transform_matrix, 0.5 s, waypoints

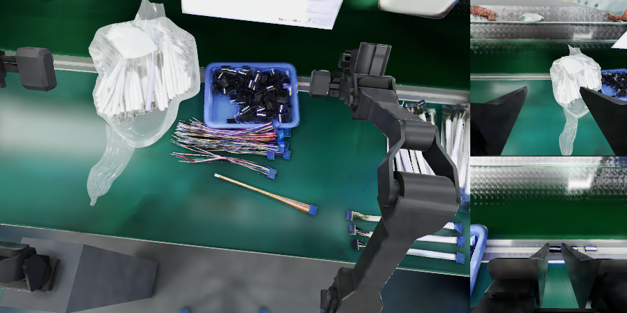R 529 -324 34, 69 -1 -72, 0 -100 1, 18. L 352 304 271, 75 -2 -67, -1 -100 1, 86. Camera 28 -102 738, 36 4 -93, 11 -99 0
right matrix: 0.719 -0.002 0.695 0.529 0.002 -1.000 -0.005 -0.324 0.695 0.005 -0.719 0.034; gripper: 0.018
left matrix: 0.667 -0.014 0.745 0.352 0.001 -1.000 -0.019 0.304 0.745 0.014 -0.667 0.271; gripper: 0.086

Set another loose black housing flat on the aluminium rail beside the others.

right matrix: 0.719 -0.004 0.694 0.533 0.004 -1.000 -0.011 -0.324 0.694 0.011 -0.719 0.023; gripper: 0.014
left matrix: 0.666 -0.013 0.746 0.352 0.002 -1.000 -0.019 0.304 0.746 0.014 -0.666 0.271
